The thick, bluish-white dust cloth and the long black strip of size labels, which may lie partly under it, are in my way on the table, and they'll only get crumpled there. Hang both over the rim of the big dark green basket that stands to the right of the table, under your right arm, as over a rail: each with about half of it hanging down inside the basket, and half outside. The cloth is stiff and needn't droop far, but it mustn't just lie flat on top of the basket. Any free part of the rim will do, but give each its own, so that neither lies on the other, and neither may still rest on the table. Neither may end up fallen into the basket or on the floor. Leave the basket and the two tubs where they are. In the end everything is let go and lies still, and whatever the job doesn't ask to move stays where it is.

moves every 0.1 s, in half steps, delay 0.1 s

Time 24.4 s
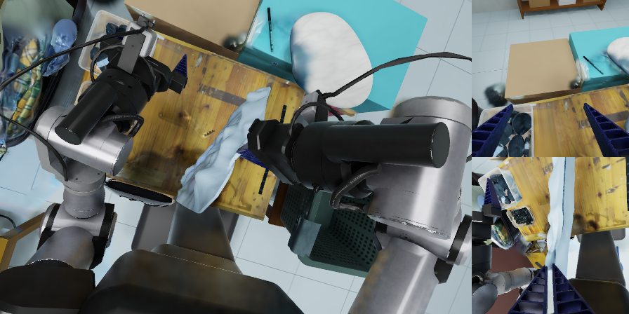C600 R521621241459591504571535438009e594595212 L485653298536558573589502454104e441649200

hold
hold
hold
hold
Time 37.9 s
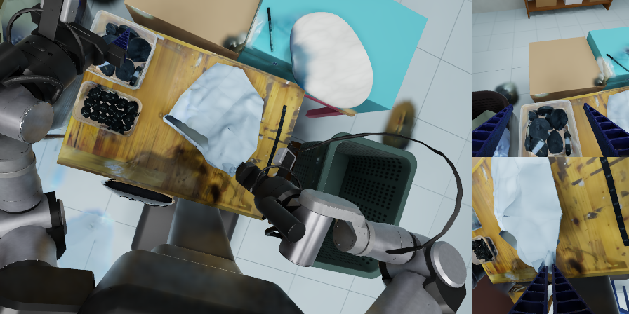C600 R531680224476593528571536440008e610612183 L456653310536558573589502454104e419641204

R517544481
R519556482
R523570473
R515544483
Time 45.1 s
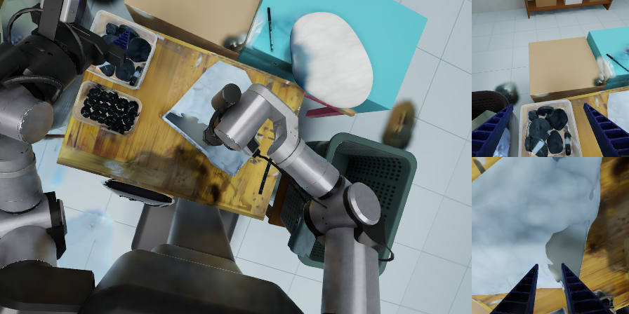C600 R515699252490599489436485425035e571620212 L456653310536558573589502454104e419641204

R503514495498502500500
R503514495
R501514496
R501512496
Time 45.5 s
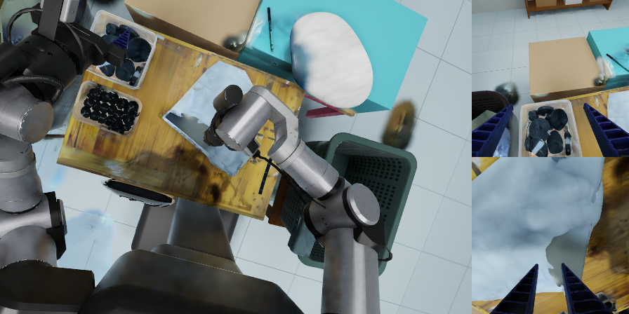C600 R516701251490599489435485426035e571620211 L456653310536558573589502454104e419641204

R501512494498500500500
R501514494e503494504
R499514494e505494503
R506512499500500500500
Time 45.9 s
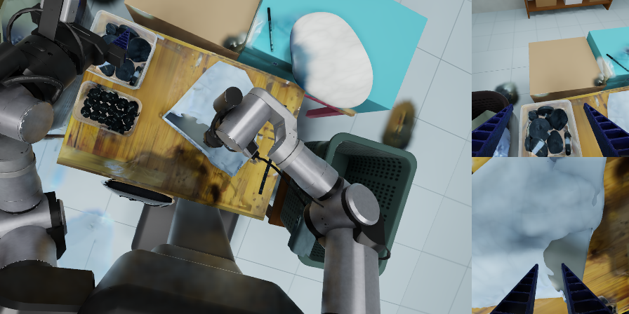C600 R515703250489599488435484426035e572620211 L456653310536558573589502454104e419641204

R504514499
R504512497
R501512496
R501516496
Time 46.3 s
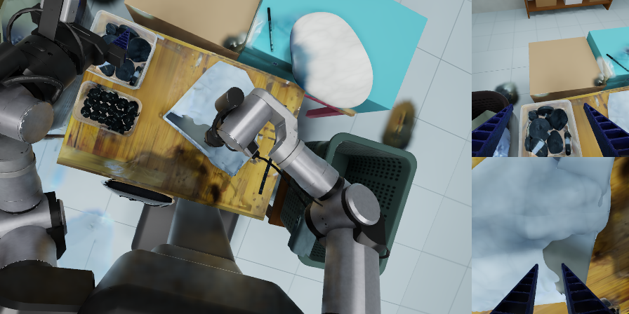C600 R516705250489599488435483426035e572621211 L456653310536558573589502454104e419641204

R500500500
R500500500
hold
hold
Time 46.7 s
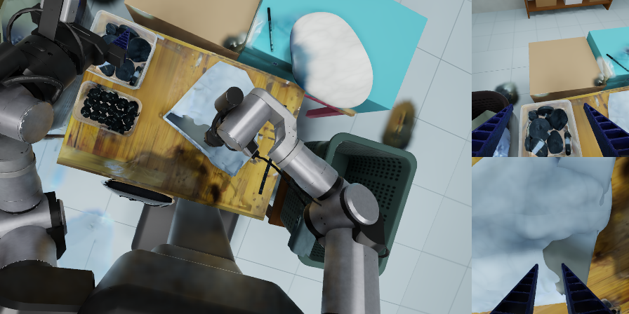C600 R516705250489599488435484426035e571621211 L456653310536558573589502454104e419641204

R500502498500500502464
R500502498500500502464
R502502498500500500478
R502502498500500500485
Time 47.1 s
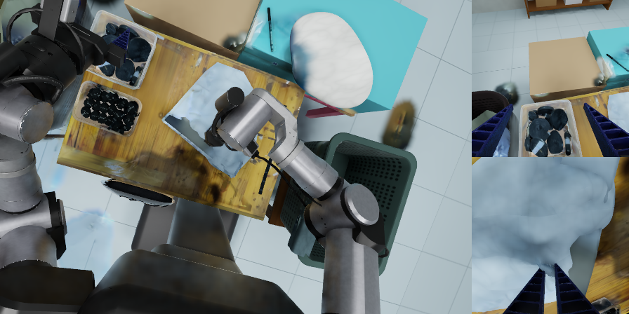C600 R515705251488599488435483426015e572621211 L456653310536558573589502454104e419641204

R502502498500500500485
R500502498500500500485
hold
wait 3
R500490500
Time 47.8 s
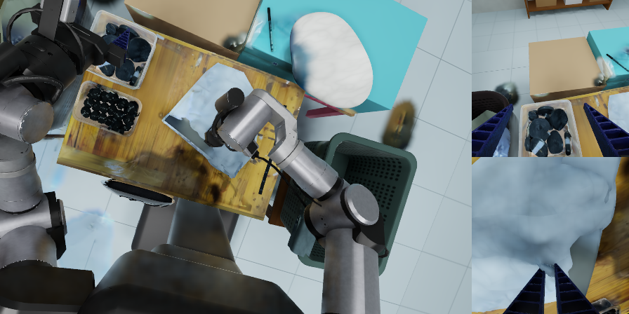C600 R515705250488599488435483426015e572621211 L456653310536558573589502454104e419641204

R500480500
R500474502
R499470504
R497470505
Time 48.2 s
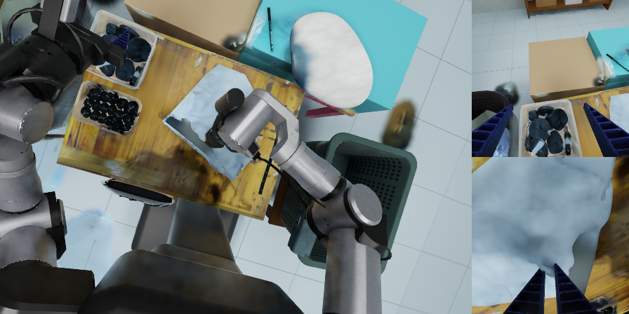C600 R516702250489599488435484426015e573620211 L456653310536558573589502454104e419641204

R496470503
R496480503
R497490505
R497494505
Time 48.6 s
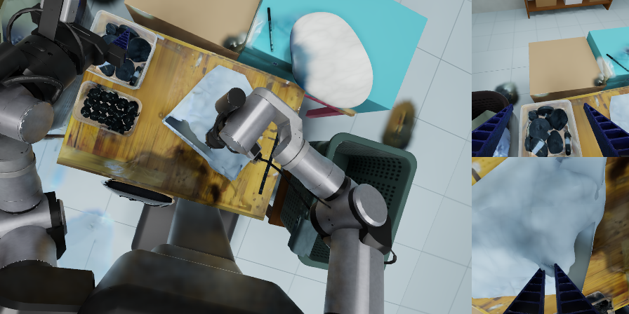C600 R516699250489599488435484426015e574619211 L456653310536558573589502454104e419641204

R497494505
R497494505
R497494505
R498496502
hold
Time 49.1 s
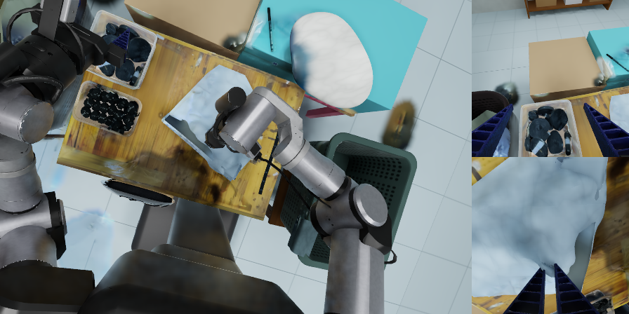C600 R516698250488599488435483426015e574618211 L456653310536558573589502454104e419641204

hold
hold
R501484504
R503470506
R503464507
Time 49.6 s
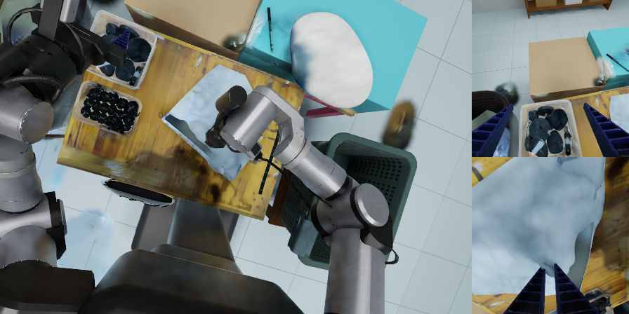C600 R516694251488599488435483426014e575617212 L456653310536558573589502454104e419641204

R505464505
R505464505
R503464507
R503462507
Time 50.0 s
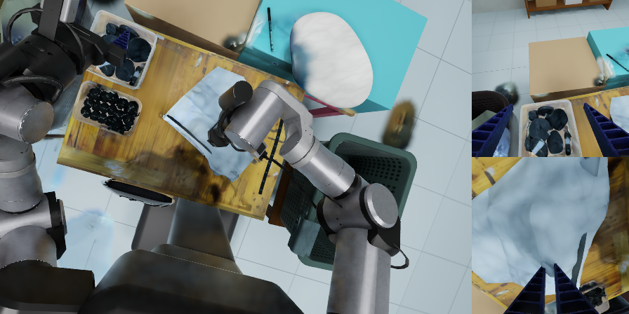C600 R517687252488599488435483426014e576614214 L456653310536558573589502454104e419641204

R503462507
R503478506
R500494502
hold
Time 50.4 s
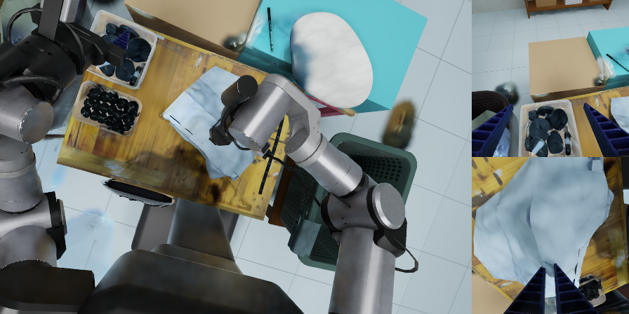C600 R517683253488599488435483426014e577612214 L456653310536558573589502454104e419641204

hold
hold
hold
hold
